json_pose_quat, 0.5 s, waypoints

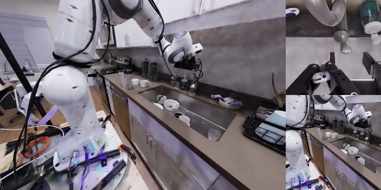R 815 -52 257, 74 2 -67, -2 100 1, 51. Camera 29 -416 412, 53 72 -45, 80 -60 -1
{"arm": {"position": [0.815, -0.052, 0.257], "rotation": [0.405, -0.005, 0.914, 0.009], "gripper": 0.051}}

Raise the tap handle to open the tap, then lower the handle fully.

{"arm": {"position": [0.846, -0.048, 0.238], "rotation": [0.421, 0.007, 0.907, -0.004], "gripper": 0.052}}
